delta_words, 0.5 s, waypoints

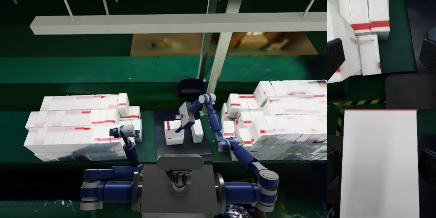R 62 1181 678, -47 88 -5, -11 0 99, 85. L -238 1132 595, 3 89 46, 100 0 -7, 85. Camera 1449, -2 82 57, 100 2 0

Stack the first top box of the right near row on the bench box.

R right 62 up 110 away 1 tipnear 1 cw 12 tipright 2 open 1 L right 0 tipaway 0 open 1
